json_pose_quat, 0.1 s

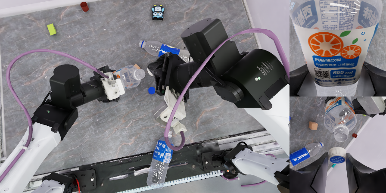R 295 -51 285, 13 69 -72, 37 64 68, 29. L 327 63 153, 35 -82 -46, -92 -19 -35, 53. Camera 145 -5 753, 19 -2 -98, -14 -99 0
{"right": {"position": [0.295, -0.051, 0.285], "rotation": [0.013, -0.198, -0.905, -0.376], "gripper": 0.029}, "left": {"position": [0.327, 0.063, 0.153], "rotation": [0.194, 0.603, -0.606, 0.482], "gripper": 0.053}}

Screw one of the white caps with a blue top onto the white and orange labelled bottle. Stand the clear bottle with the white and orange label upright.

{"right": {"position": [0.294, -0.047, 0.285], "rotation": [0.012, -0.198, -0.905, -0.376], "gripper": 0.000}, "left": {"position": [0.327, 0.065, 0.149], "rotation": [0.192, 0.609, -0.604, 0.477], "gripper": 0.013}}
